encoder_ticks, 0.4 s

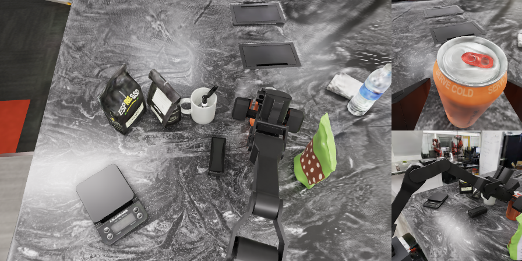R joints -30 129 98 2 -1 0, 551 -319 115, 76 -43 -49, -49 -87 0, 86. Camera 152 4 767, 48 -13 -87, -24 -97 1
1704,3520,3164,2068,2041,2044,86

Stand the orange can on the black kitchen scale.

1704,3530,3173,2070,2041,2044,48
